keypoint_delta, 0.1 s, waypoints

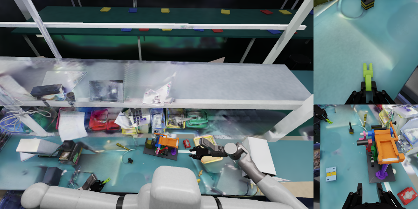R 235 956 368, -76 63 19, 26 3 97, 29. L -375 1178 230, 52 70 49, 68 0 -73, 11. Camera 1192, 1 77 63, 100 -1 0

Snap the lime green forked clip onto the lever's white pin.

R500500500499500496501500504 L500499502492502505507502489
